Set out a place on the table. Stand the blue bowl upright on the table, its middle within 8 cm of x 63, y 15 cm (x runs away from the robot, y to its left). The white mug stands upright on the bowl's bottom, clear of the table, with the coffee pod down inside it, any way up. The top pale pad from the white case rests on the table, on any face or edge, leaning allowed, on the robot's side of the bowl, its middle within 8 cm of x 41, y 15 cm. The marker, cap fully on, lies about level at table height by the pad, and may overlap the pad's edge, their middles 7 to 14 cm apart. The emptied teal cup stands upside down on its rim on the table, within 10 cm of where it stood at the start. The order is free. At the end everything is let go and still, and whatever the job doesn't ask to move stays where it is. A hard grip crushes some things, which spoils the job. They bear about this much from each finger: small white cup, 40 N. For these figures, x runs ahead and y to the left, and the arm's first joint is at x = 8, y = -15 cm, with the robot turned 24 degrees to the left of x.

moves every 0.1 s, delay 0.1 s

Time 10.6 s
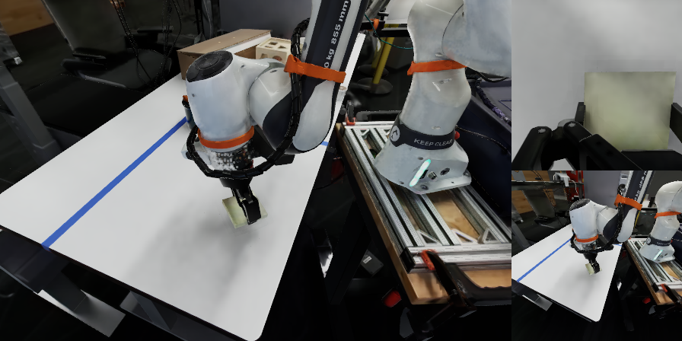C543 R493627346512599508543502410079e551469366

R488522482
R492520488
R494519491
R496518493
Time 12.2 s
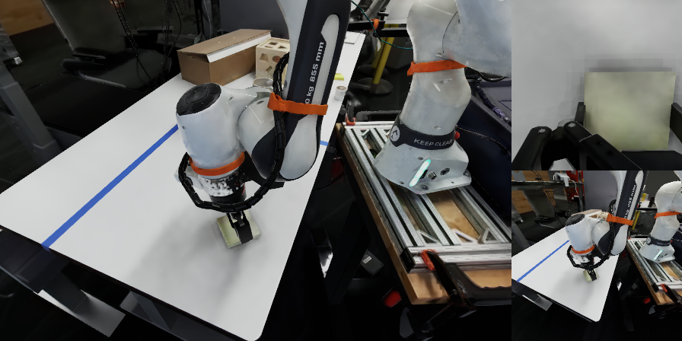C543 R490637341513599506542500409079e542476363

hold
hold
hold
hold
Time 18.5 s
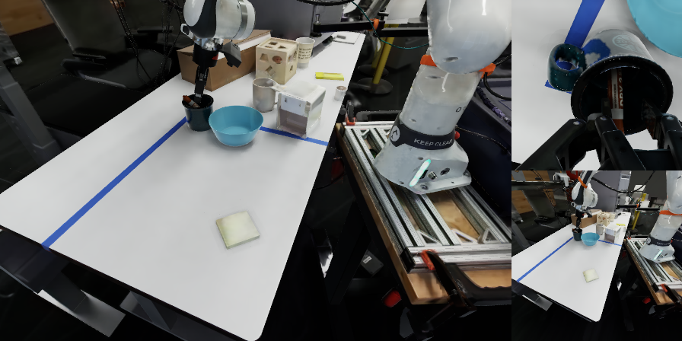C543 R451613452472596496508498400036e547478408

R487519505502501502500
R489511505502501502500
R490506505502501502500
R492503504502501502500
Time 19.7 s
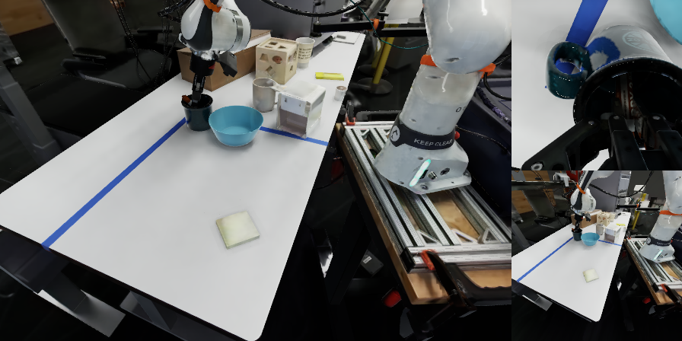C543 R447618453470595498507500400016e543483411

R499503500
R500503500
R500503500
R494488500
R489473500
R481448499
R476427499
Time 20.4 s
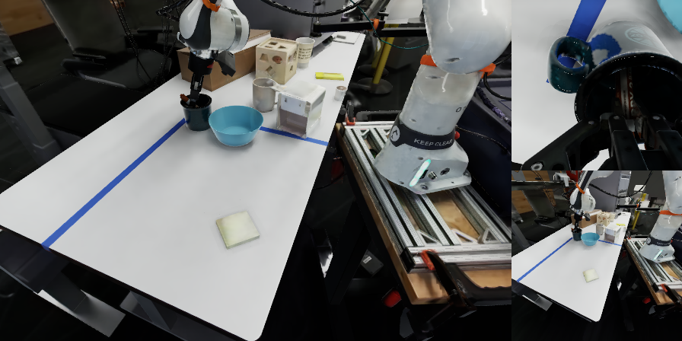C543 R445616453469595498507500400016e543482410

R491427479499503492490
R509436459497506486490
R531464439497508480490
R545487429497510477490
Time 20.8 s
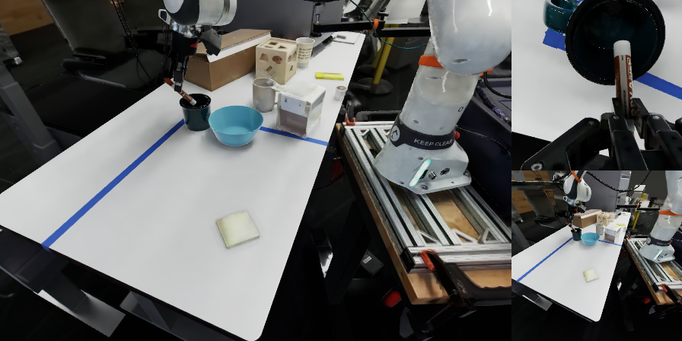C543 R438601447473596497505498400016e544478404

R556505428497512475490
R562514430498513474490
R564516434498514473490
R563515436499514473490
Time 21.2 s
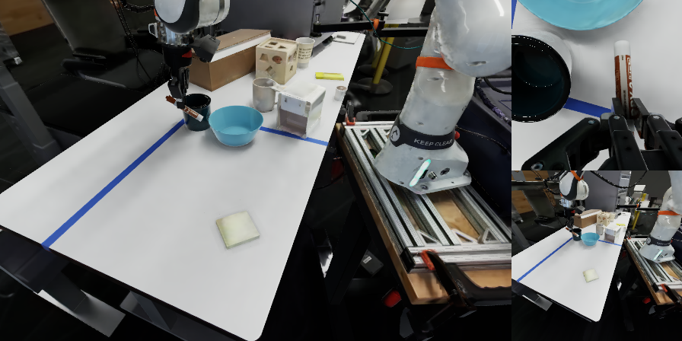C543 R447605423494600494494493400016e544475394

R561516438499515474490
R558518440500515475490
R555523441500516477490
R552527441499516478490
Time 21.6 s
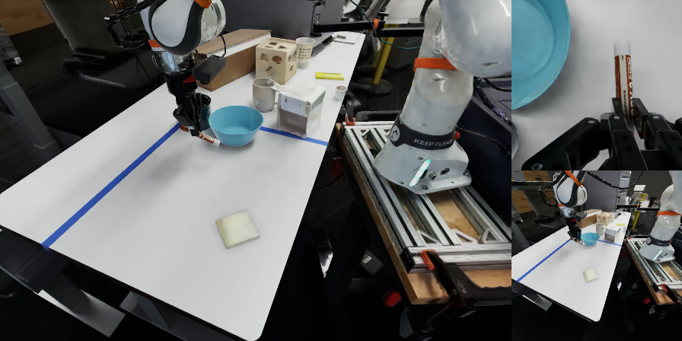C543 R460613401516598489479493402016e542476388

R551527440498517479490
R550525437497518479490
R545519444497517481490
R541513451498515483490
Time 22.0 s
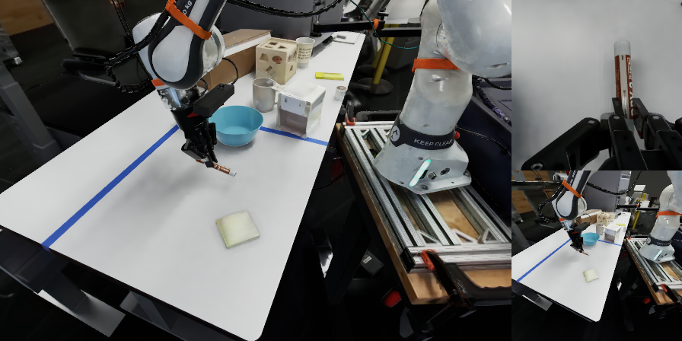C543 R472625382532593483464495407016e537480384

R533506464499512486490
R528501474499510488490
R523498484500507490490
R519497491500506492490
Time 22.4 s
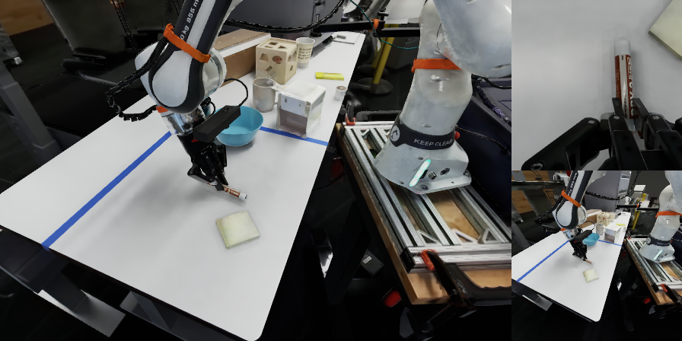C543 R479631369539589477454497411016e534483382

R515496496500504494490
R512496498500503495490
R511496499501502495490
R509497500501502496490
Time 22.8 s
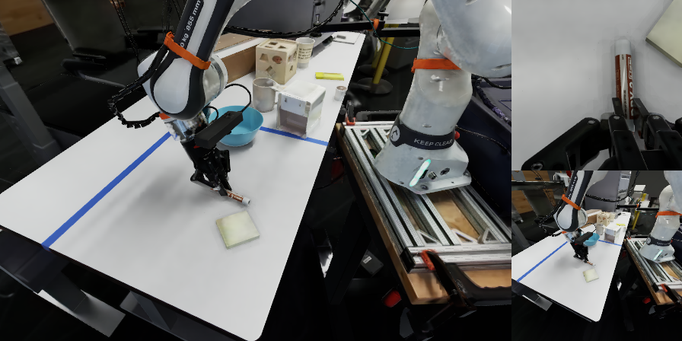C543 R481634368541588475452498412016e532485382

R509498500501502496490
R509499500501502496490
R509499500501502496490
R509500500501502496490
R509500500501502496490
R509500500501502496490
R509500500501502496490
R509500500501502496490
R509500500501502496490
R509500500501502496490
R509500500501502496490
R509500500501502496490
R509500500501502496490
R509500500501502496490
R509500500501502496490
R509500500501502496490
R509500500501502496490
R509500500501502496520
R509500500501502496520
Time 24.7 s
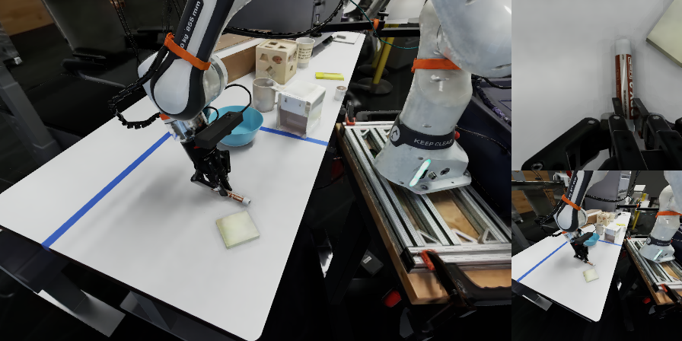C543 R481634368541588475452498412016e532485382

R509500500501502496520
R507497500501502497511
R506495501501501497500
R506495502
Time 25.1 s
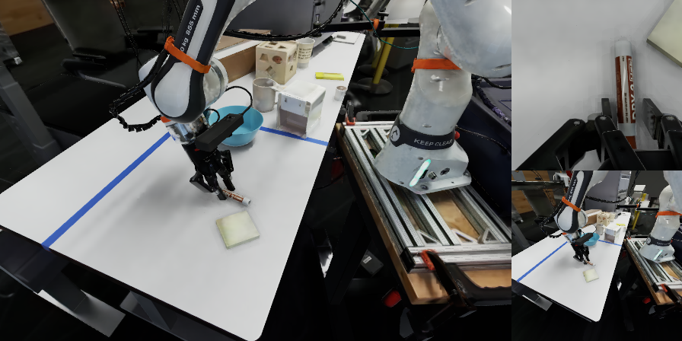C543 R482635367542587475450499413036e532485382

R505495502
R503495502
R501495503
R500495503
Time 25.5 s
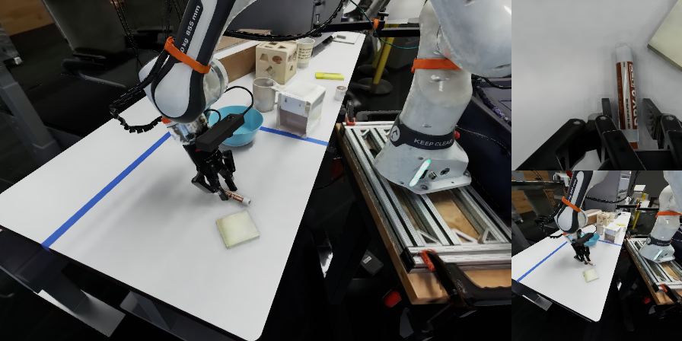C543 R483635367544586475450500413036e532486382

R500496503
R499496503
R494483509502502501500
R488469515504504501500
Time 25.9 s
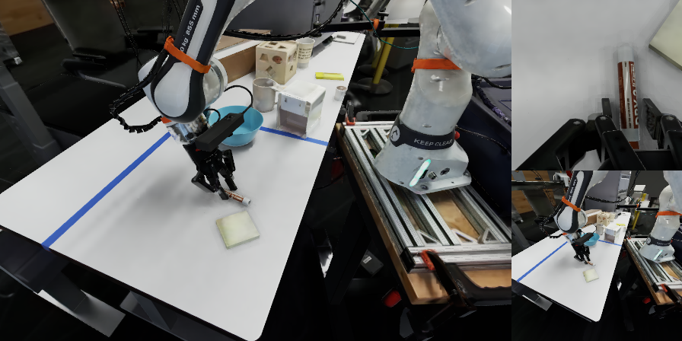C543 R483634367544586475450501413036e532485382

R483459530510511502500
R481455542516517502500
R479460554520521502500
R479467560522522502500
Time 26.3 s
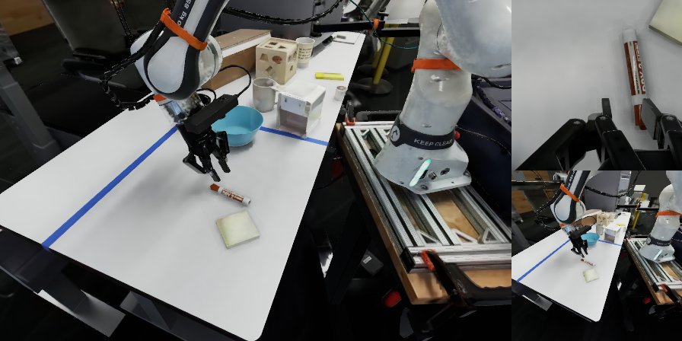C543 R478624378540589480440509420036e536481382

R478476563523523501500
R476483564524523500500
R475488565524523499500
R473492564524522499500
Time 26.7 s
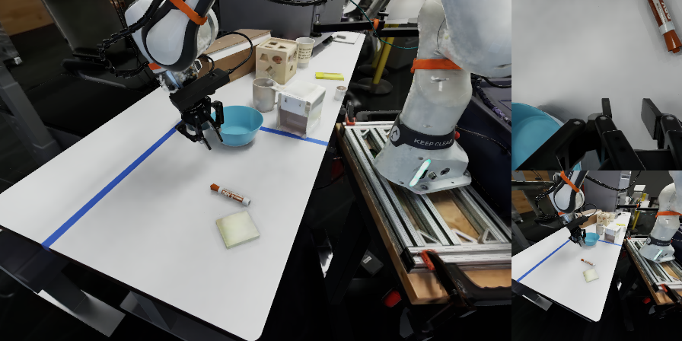C543 R471615398536593493423525441036e539478383

R472498563524522499500
R472503563525522500500
R474506556523521501500
R475507550522520502500
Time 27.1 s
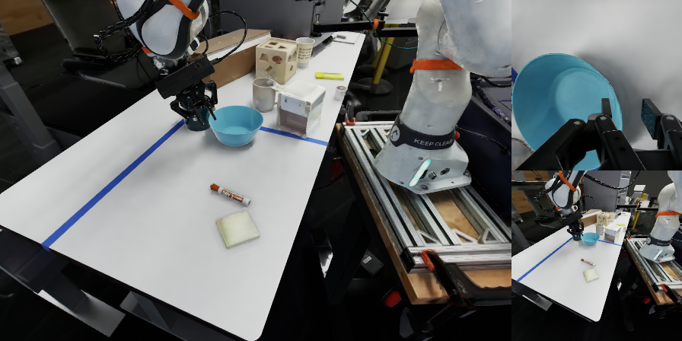C543 R465610419535593508412536469036e536480383

R481508531515513502500
R487508515508506501500
R492509503504502500500
R494508499
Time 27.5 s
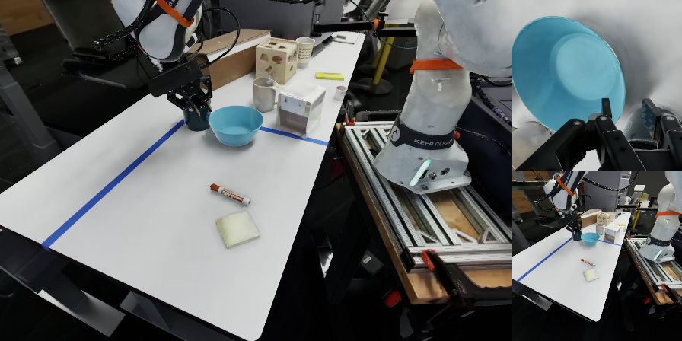C543 R461610429535592516408537488036e533484382

R496507498
R496507498
R497507499
R498505500
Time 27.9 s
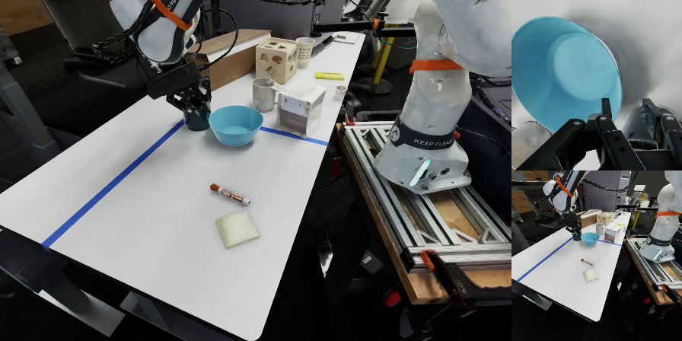C543 R460611429535592517408537488036e532485382

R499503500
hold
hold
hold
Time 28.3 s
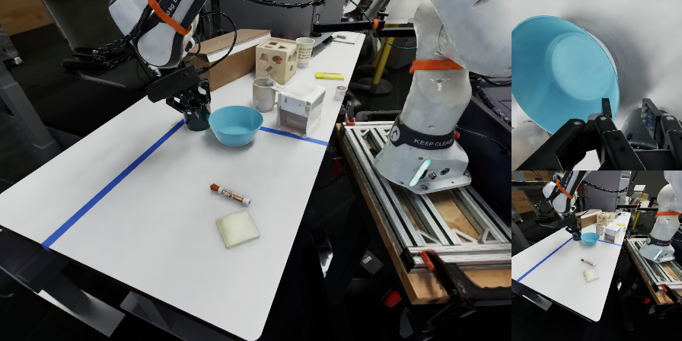C543 R460613429536592518408538488036e531487381

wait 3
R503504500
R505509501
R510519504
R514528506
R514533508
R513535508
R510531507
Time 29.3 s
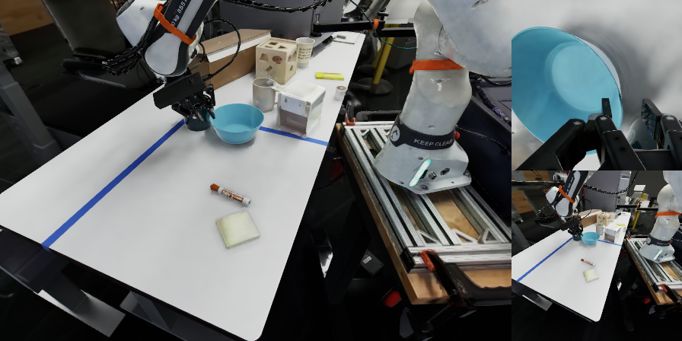C543 R463618431537591519409540489036e530488382

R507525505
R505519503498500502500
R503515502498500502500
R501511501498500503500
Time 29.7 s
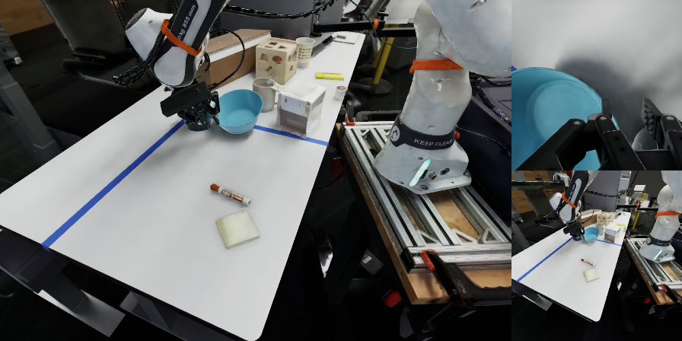C543 R466624432538591519409540489036e528490382

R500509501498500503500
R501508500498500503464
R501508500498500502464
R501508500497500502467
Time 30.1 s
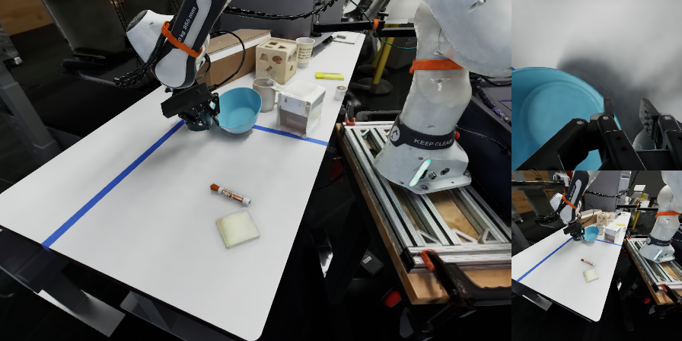C543 R466624432537591519409540489028e528490382

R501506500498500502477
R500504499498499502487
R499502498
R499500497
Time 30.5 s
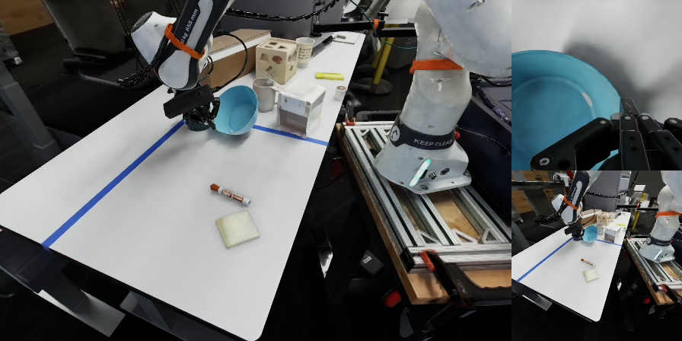C543 R466626433536592518408538489000e528491383

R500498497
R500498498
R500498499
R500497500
